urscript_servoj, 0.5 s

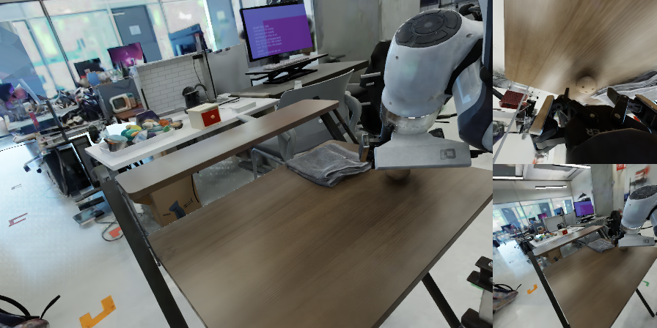R joints 32 61 -41 -121 -21 192 86, 604 -133 33, 35 -41 -84, 77 64 1, 89. Camera 285 426 357, 79 -46 -40, -57 -80 -20
servoj([0.5536, 1.0649, -0.7084, -2.1085, -0.3698, 3.3549, 1.5043])
rq_move(0)

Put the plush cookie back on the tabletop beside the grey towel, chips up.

servoj([0.7606, 0.7738, -0.8553, -2.3440, -0.4187, 3.2522, 1.4649])
rq_move(1)
